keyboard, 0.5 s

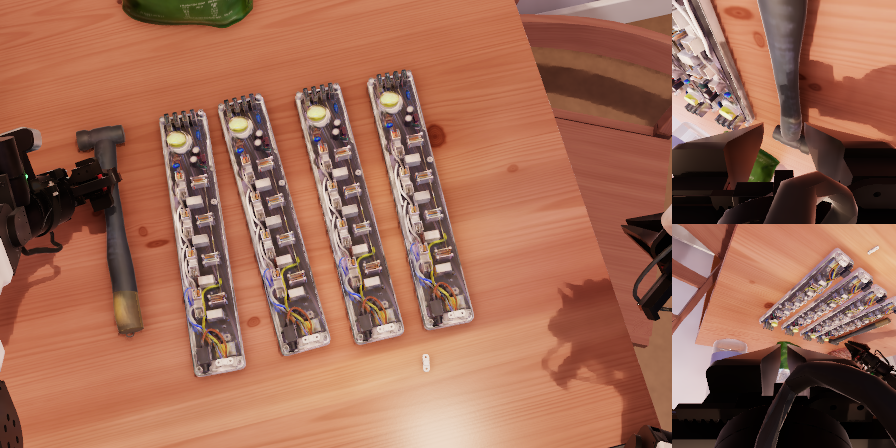R 295 872 285, -52 73 44, -68 -4 -73, 6. L -294 1069 411, 32 76 56, -89 45 -10, 41. Camera 1113, 0 95 32, 100 0 0

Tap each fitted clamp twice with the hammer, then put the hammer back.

L> a2 f6 w8 q3 l1
